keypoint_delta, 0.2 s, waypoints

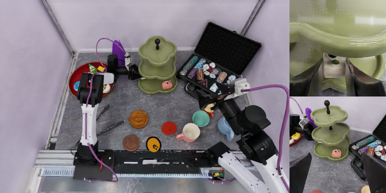R 225 576 359, -36 -4 93, 93 4 36, 87. L -46 881 664, 99 9 9, 10 -1 -100, 32. Camera 954, -3 87 49, 100 3 0

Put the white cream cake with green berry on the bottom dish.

R500500500 L507518503498503521498502494
